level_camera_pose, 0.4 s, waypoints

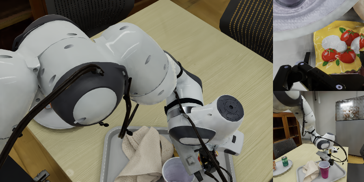R 189 956 544, -9 98 19, -41 -20 89, 86. Camera 977, 0 76 65, 100 0 0
R547739386491598519459480589086

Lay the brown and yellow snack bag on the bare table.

R547739386492598518459480589084
